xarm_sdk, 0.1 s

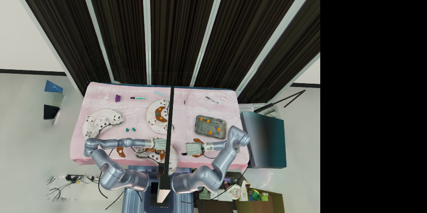R 238 -202 130, -3 0 -100, -27 96 1, 97, tips -27 67 139, -35 154 139, -40 79 98, -50 82 79, -68 78 74. L 228 -7 93, -32 -8 -94, 23 -97 0, 36, tips -10 90 119, 6 124 141, 15 78 86, 28 81 72, 46 79 68. Camera -146 24 1382, 51 0 -86, 4 -100 3
right.set_servo_cartesian([238.3, -201.9, 130.2, 179.2, -1.8, -164.3])
right.set_gripper_position(786)
right.move_thumb(-26.9, 66.9, 139.2)
right.move_index(-35.0, 154.0, 138.8)
right.move_middle(-39.8, 78.6, 97.7)
right.move_ring(-50.5, 82.4, 78.7)
right.move_little(-68.2, 78.0, 73.8)
left.set_servo_cartesian([228.5, -6.9, 93.1, 179.8, 19.5, 13.4])
left.set_gripper_position(299)
left.move_thumb(-9.7, 89.8, 118.9)
left.move_index(6.0, 123.9, 141.0)
left.move_middle(14.8, 77.6, 86.3)
left.move_ring(27.6, 80.6, 72.3)
left.move_little(46.0, 78.8, 68.2)

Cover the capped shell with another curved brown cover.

right.set_servo_cartesian([238.3, -208.7, 130.5, 179.6, -0.4, -162.4])
right.set_gripper_position(831)
right.move_thumb(-26.8, 67.7, 138.9)
right.move_index(-35.1, 153.3, 138.9)
left.set_servo_cartesian([223.8, -17.6, 90.9, 179.9, 19.4, 9.9])
left.set_gripper_position(186)
left.move_thumb(-9.6, 89.4, 119.5)
left.move_index(6.0, 123.7, 141.0)
left.move_middle(14.8, 77.6, 86.2)
left.move_ring(27.5, 80.6, 72.2)
